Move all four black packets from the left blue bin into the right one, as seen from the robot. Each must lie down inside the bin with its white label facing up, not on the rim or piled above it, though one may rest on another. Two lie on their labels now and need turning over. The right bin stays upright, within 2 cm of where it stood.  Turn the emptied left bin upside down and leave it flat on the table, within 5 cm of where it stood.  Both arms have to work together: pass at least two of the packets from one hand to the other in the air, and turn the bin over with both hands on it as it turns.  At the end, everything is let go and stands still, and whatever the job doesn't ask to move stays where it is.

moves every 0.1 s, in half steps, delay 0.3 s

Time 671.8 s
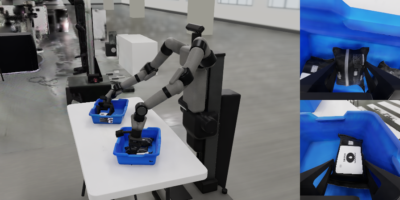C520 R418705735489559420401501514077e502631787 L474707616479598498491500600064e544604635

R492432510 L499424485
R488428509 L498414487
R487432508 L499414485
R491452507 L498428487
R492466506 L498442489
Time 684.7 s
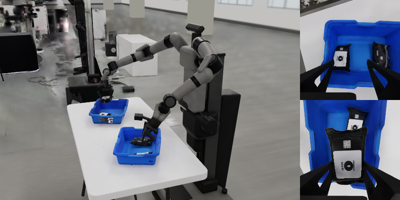C520 R421684761510595469401512504065e498602796 L489683605447585500502501600089e577586623

R489498513510500508500 L508508488493496495500
R490498511508500507500 L506506489495498496500
R490498509506500506500 L508508490496498494500
R490498511506500506500 L508508490496498494500
R490500511508500507500 L506506489493498495500
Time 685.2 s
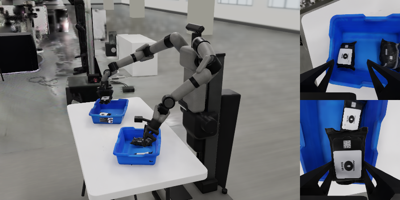C520 R419686764504597477400505504065e498602796 L490685601451587493499508600089e576587623

R491498507506500506500 L505504491495498496500
R493494502 L505502498
R495494502 L504502499
R494494504 L504502499
R494494504 L504502499
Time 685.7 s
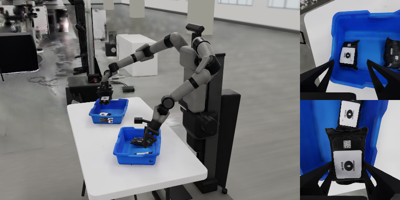C520 R418687766501598482400502504065e498602796 L491686599453587489498511599089e575587623

R494494504 L504502499
R496496505
hold
hold
hold
hold
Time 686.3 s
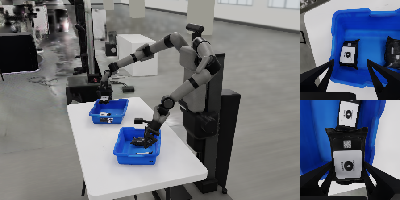C520 R418687766500598482400501504065e498602796 L492686599454588489498512599089e575587623

R498506499 L498512499504496501500
R498512499 L494524498505494504500
R499520497 L492538497509492505500
R501526496 L490542499511492506500
R504530495 L488536498507494505500
R504532495499502497500 L489532502506498502500
R501540496 L486530503
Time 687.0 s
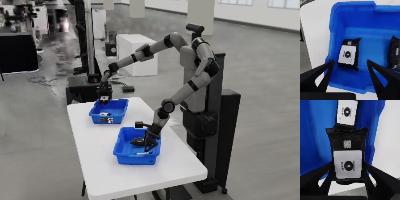C520 R417688767499599483400500504065e498602795 L492692598454588489494509599089e573591623

R501546496 L484528503
R506552496 L488526504
R506554494 L489524507
R504546495 L492524506
R505540493 L494524506
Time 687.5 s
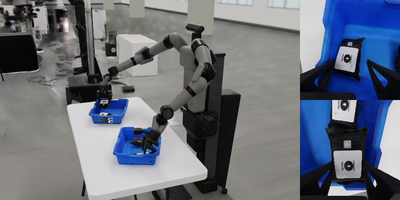C520 R416696767499599484400500505065e497607792 L490700597453588490491506599089e570597623

R504532495 L497526508
R506530496 L495522507
R506522496498500499514 L494510504501500503494
R510518495499500497514 L495502502501500503494
R510514497499498497509 L494498500501500503489
